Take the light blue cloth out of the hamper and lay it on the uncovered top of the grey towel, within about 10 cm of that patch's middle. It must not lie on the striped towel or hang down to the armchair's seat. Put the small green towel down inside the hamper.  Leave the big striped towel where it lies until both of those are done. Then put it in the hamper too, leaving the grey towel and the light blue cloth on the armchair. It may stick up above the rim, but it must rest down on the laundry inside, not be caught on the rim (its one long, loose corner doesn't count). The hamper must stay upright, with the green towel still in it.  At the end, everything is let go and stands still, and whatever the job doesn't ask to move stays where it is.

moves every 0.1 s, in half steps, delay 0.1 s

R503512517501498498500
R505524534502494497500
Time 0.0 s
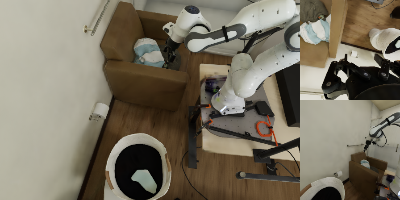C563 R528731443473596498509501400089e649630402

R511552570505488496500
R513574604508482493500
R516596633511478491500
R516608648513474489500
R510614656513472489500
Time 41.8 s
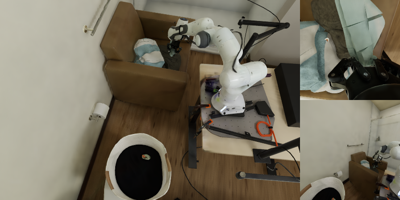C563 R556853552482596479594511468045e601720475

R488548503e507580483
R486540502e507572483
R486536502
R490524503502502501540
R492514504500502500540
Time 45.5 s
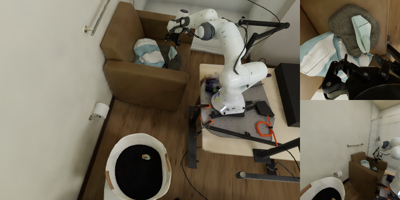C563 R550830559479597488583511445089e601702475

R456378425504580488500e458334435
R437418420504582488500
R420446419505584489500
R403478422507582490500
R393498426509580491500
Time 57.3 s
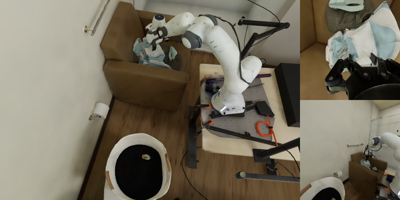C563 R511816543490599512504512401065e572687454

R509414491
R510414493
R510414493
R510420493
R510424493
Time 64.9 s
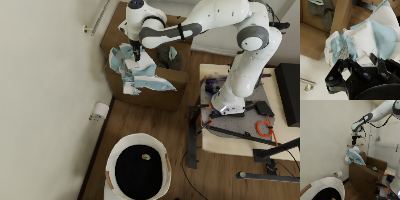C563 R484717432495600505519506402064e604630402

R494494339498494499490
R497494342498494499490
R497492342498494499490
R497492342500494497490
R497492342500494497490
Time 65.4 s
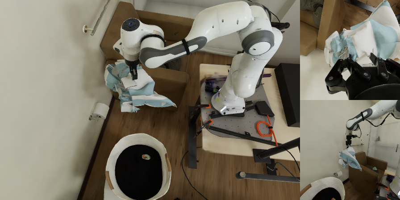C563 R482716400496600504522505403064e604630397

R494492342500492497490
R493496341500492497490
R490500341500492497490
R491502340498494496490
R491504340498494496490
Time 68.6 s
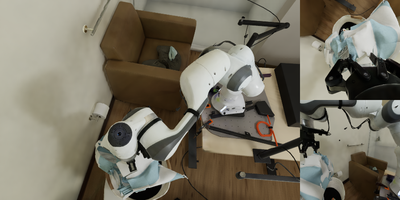C563 R484716292501600501535501406064e577652367

R503602502
R504618505
R504624508
R505622511
R506618512
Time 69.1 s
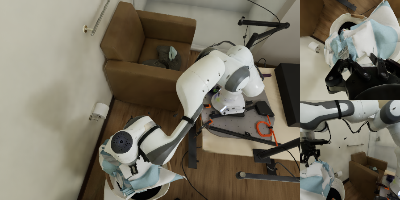C563 R484734292502600501536500407064e575654367

R508616513
R508614513
R508614513
R507612515
R505598514
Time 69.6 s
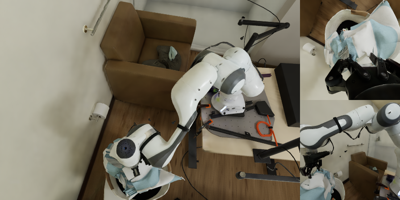C563 R485758292502600501537500407064e572657366

R504584515
R503568512
R501558513
R495556514498502506490
R491560516500502507490
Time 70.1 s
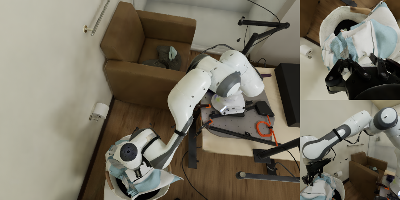C563 R487770292503600500537499407064e570661365

R487564518500502507490
R486566519500502507490
R482562521501504508490
R481558523501504508490
R479540525501504508490
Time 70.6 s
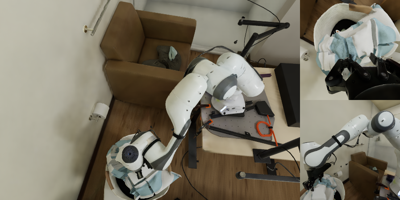C563 R488780291504600499537498407064e568665364

R477524525503502510490
R476514527503502510490
R474508526502502511490
R473504523502502511490
R473504523502502511490
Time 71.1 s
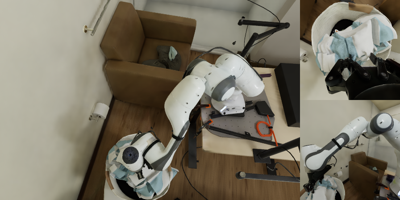C563 R488783291504600499536498407064e567666364

R478504523501502508490
R482504524501502508490
R486504522502502507490
R490502520
R494502518
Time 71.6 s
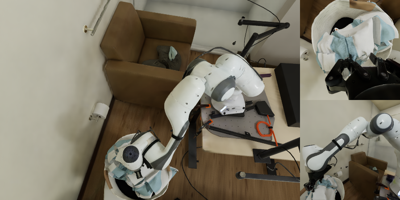C563 R486784292501600499536499407064e567666364

R497500515
R501498513
R502498511
R503498510
R504498508
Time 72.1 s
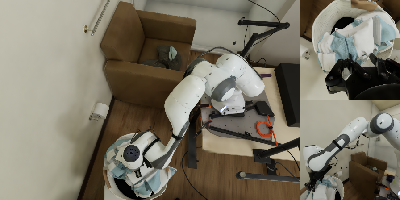C563 R485784293500600500536500407064e567666364

R504498505
R504496505
R503496502
R502498501
hold
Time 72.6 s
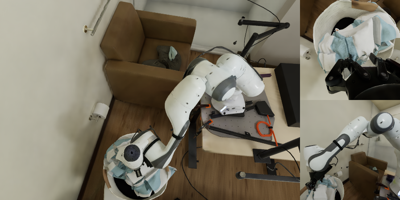C563 R485784294499600500536500407063e567665364

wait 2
R510504500
R517510500
R524516498
R531520495
R535522493
R537524490
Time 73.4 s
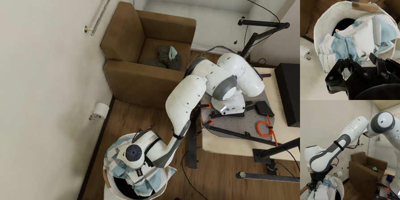C563 R487786295499600501535502406063e568664364

R533518485497498498526
R527514483497498498526
R524510481497498498526
R524510478496498495519
R531516475496498495509
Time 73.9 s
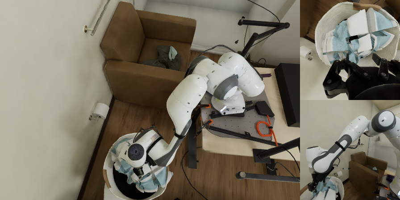C563 R487786296497600502534502406084e568663364

R532520476498498493500
R529520477498498493500
R520514480496498495500
R508510486495500496500
R501508491
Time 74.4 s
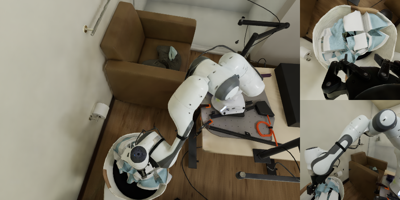C563 R491787294499600502536502407089e569663363

R498506496
R497504498
R496502499
R496500499
R497500498
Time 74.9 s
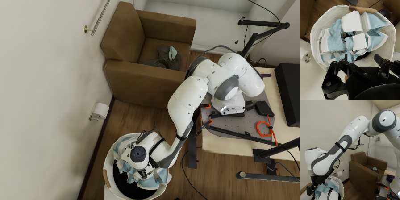C563 R492788294500600500535501406089e569663363

R497500498
hold
hold
hold
hold
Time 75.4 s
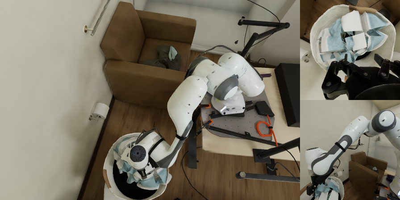C563 R491788294500600500535500406089e568664364

hold
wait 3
R502476501
R502456501
R503412502
R507374508
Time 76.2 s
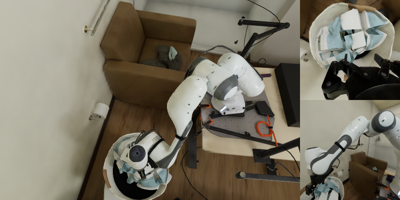C563 R490785292499600498535499406089e569662364

R511346513
R514332515
R517344517
R519360519505500496500
R517396520505500496500
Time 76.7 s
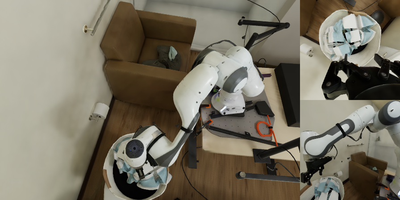C563 R489760291499600498536498407089e575654367

R514424518
R513458517
R514480515
R512492514
R512494514
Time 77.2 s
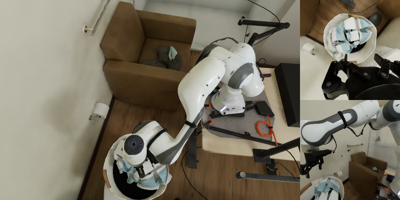C563 R490749292499600498536499407089e578650369

R512494514
R512494514
R509492511
R507492510
R505492506
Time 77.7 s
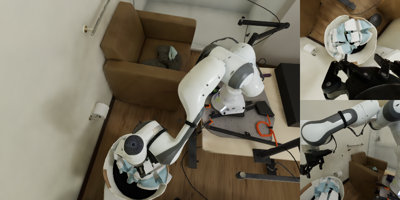C563 R491749293500600499536499407089e578650369

R504496505
R503500502
R503502502
R503504502
hold
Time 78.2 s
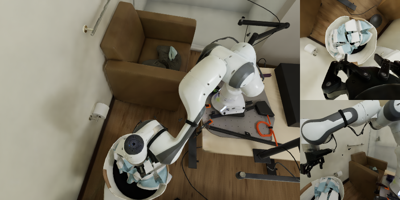C563 R491748293501600500536500407089e579650369

hold
hold
hold
hold
hold
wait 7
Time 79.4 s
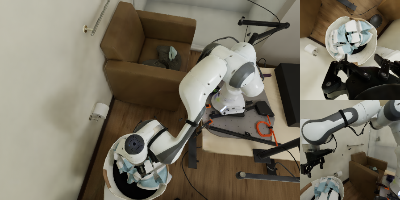C563 R491748293501600500536500407089e579649369

hold
hold
hold
hold
hold
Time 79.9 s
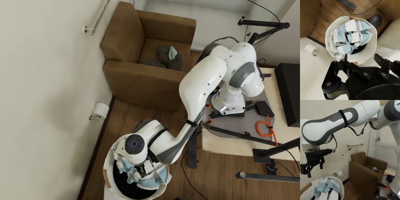C563 R491748293500600500535500406089e579649369

done
